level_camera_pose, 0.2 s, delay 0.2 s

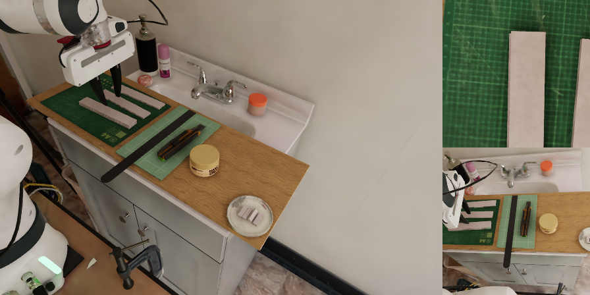R -272 465 662, 1 100 2, 49 -3 87, 42. Camera 533, 5 70 72, 100 -7 0
R432616415501600502549497587042

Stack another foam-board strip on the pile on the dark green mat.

R444618433500600500550500586042
